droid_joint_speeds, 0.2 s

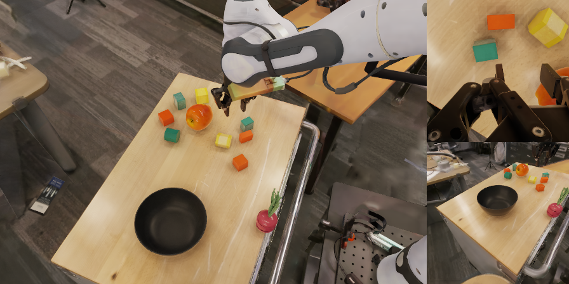R joints -22 14 -2 -113 2 127 22, 551 -236 92, 0 3 -100, 73 69 2, 47. Camera 371 396 817, 22 -56 -80, -93 -36 0

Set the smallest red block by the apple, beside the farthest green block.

[0.01, -0.20, 0.01, -0.28, -0.01, 0.08, -0.04, 0.47]
